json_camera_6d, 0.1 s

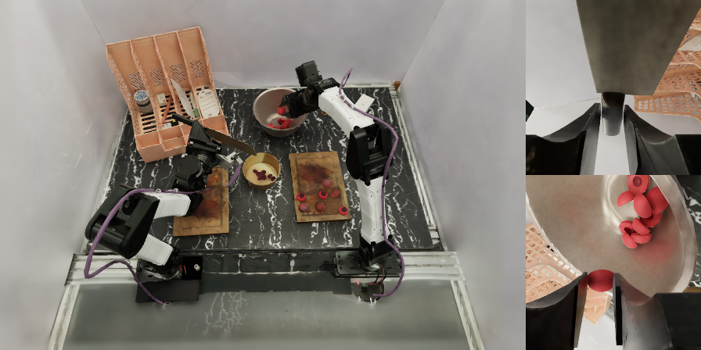R 81 -234 1080, -24 -3 97, 34 93 11, 26. L -201 -145 929, 12 -89 44, -30 39 87, 22. Camera 971, -1 -48 -88
{"right": {"position": [0.081, -0.234, 1.080], "rotation": [0.911, -0.356, 0.209, 0.340, 0.934, 0.113], "gripper": 0.026}, "left": {"position": [-0.201, -0.145, 0.929], "rotation": [0.946, 0.240, 0.219, -0.300, 0.386, 0.872], "gripper": 0.022}}

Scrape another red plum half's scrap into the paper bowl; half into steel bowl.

{"right": {"position": [0.082, -0.242, 1.090], "rotation": [0.910, -0.358, 0.210, 0.336, 0.932, 0.134], "gripper": 0.042}, "left": {"position": [-0.201, -0.145, 0.929], "rotation": [0.946, 0.239, 0.219, -0.300, 0.387, 0.872], "gripper": 0.000}}
